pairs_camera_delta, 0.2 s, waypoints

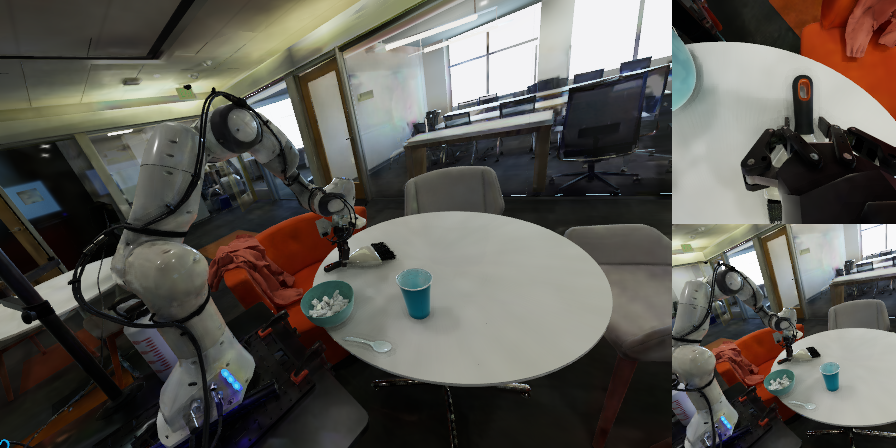R 27 156 1016, -2 94 34, -17 -34 92, 56. Camera 550, -25 -89 -37

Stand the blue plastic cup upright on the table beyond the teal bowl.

position x=+9 y=-51 z=-41 rotation rx=+0.4 ry=+1.8 rz=+2.6 grip=+4
